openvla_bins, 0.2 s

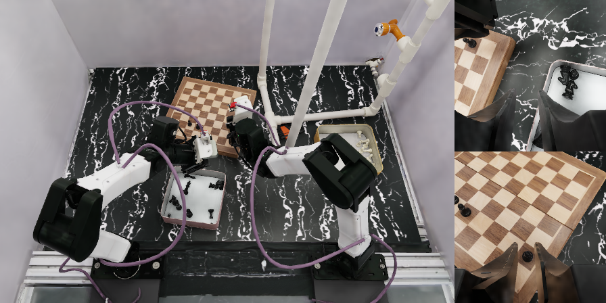R 21 -83 1061, -32 -62 72, 94 -30 15, 19. L -58 24 980, 81 5 58, 13 96 -26, 24. Camera 969, -1 -51 -86

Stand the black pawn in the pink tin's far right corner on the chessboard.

128 127 126 128 128 128 51 131 138 124 127 126 139 66
